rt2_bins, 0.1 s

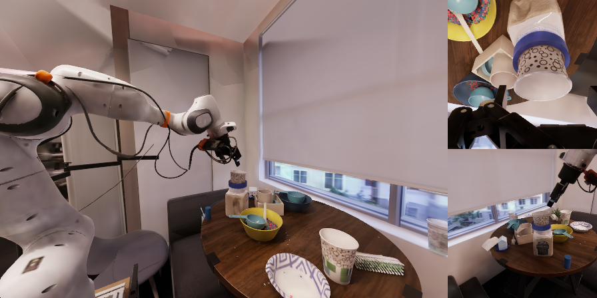R 556 160 274, 45 14 -88, -29 96 0, 87. Camera 216 -455 401, 43 90 -7, 90 -44 -2

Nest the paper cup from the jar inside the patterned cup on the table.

0 128 128 128 128 128 128 1
